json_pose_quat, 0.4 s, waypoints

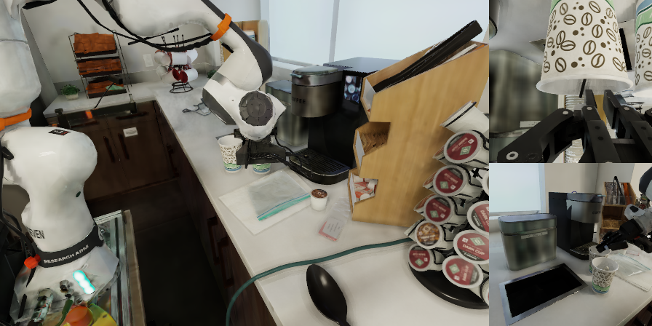R 548 133 128, 37 75 -55, -90 44 1, 16. Camera 201 -567 468, 34 80 -49, 90 -43 -7
{"arm": {"position": [0.548, 0.133, 0.128], "rotation": [0.403, -0.463, 0.747, 0.255], "gripper": 0.016}}

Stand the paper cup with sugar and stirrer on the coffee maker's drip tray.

{"arm": {"gripper": 0.015}}
